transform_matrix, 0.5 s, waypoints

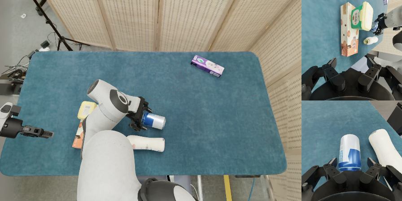R 460 21 45, -14 -63 -76, -98 19 2, 85. L 337 434 130, -6 -76 -64, -1 -64 77, 85. Camera 263 -1 839, 36 2 -93, 8 -100 1
right matrix: -0.131 -0.981 -0.141 0.460 -0.754 0.191 -0.629 0.021 0.644 0.024 -0.764 0.045; gripper: 0.085
left matrix: 0.998 -0.005 -0.061 0.337 -0.050 -0.643 -0.764 0.434 -0.035 0.766 -0.642 0.130; gripper: 0.085

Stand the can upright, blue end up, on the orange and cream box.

right matrix: -0.125 -0.986 -0.112 0.465 -0.753 0.168 -0.636 0.015 0.646 0.005 -0.763 0.034
left matrix: 0.998 -0.005 -0.061 0.337 -0.050 -0.643 -0.764 0.434 -0.035 0.766 -0.642 0.129
